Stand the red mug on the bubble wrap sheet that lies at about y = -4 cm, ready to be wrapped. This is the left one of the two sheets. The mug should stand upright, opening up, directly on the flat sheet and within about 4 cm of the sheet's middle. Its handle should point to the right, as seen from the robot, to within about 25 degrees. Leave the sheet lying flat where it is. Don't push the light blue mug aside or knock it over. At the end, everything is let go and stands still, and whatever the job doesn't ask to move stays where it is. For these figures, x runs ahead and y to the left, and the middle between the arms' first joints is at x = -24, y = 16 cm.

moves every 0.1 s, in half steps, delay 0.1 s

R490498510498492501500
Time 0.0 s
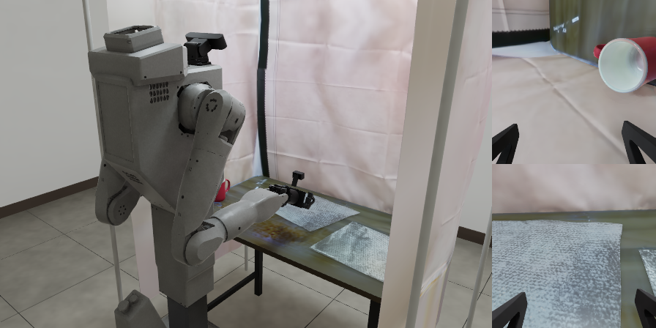C520 R561690662559538571577500436089e455676544 L454669726552560561463580452090e385673599

R479494522498482501500
R462490542497466503500
R454486554494456502500
R449482561493448501500
R471484540496464498500
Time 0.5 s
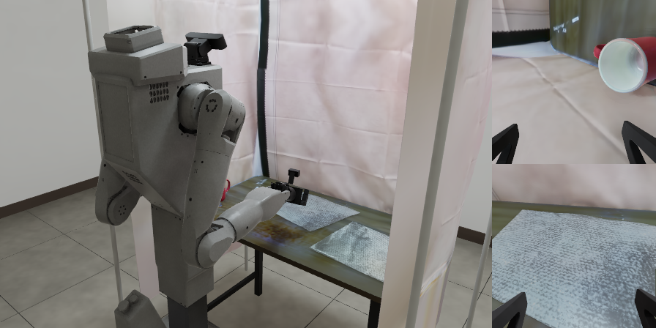C520 R553690670540542582590502455089e465676540 L454669726552560561463580452090e385673599

R466486544495460497500
R448488556492448499500
R434488568490434500500
R451480566491434495500e670492520
R455482565491434495500e671486538
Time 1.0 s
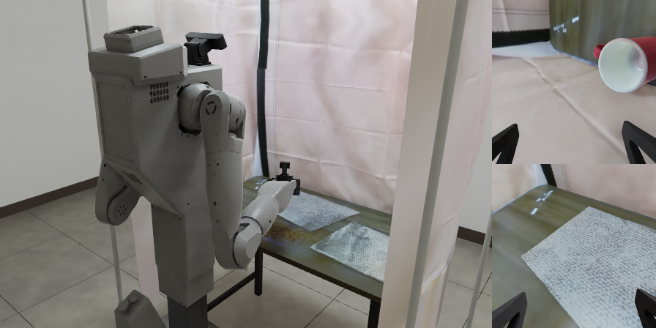C520 R539687683502546589600502496089e490677539 L454669726552560561463580452090e385673599

R445484566491432495500e668482556
R441486567489430493500e665476574
R439484571488424492500e664472595
R435484575488418492500e662466620
R438486572490420490500e647466628
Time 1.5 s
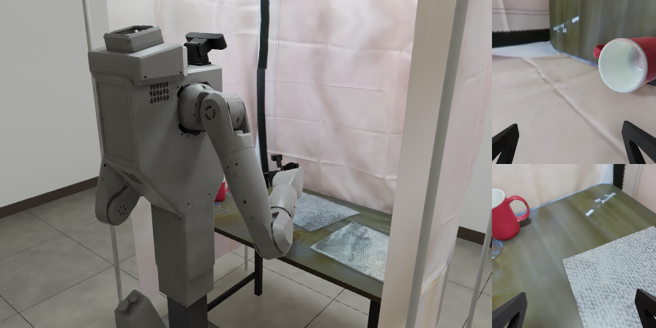C520 R527685695467551580593502538089e517675549 L454669726552560561463580452090e385673599

R449488563490426488500e629466622
R447490562490428488500e617464629
R457490554491434489500e602464620
R455490555493434488500e591464629
R463490549493440488500e575466619
